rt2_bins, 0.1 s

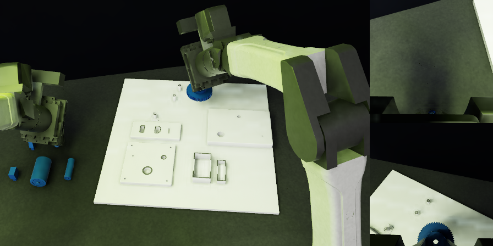R 520 -145 88, 69 15 -71, 21 -98 0, 30. L 475 207 18, 56 -21 -80, -35 -94 0, 32. Camera -131 12 717, 65 -12 -75, -19 -98 0

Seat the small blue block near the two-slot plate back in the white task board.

0 132 135 127 128 128 130 255 128 128 128 128 128 128 145
